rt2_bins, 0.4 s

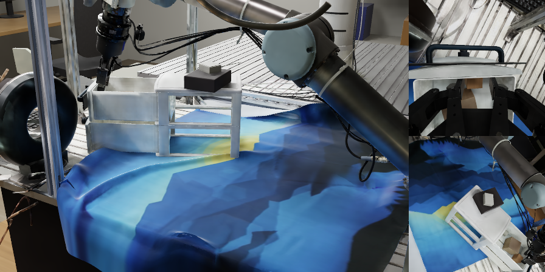R 928 69 180, 34 -8 -94, 43 -87 23, 43. Camera 33 1107 564, 44 -82 -37, -88 -48 1

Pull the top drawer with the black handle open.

0 131 129 128 129 126 128 133
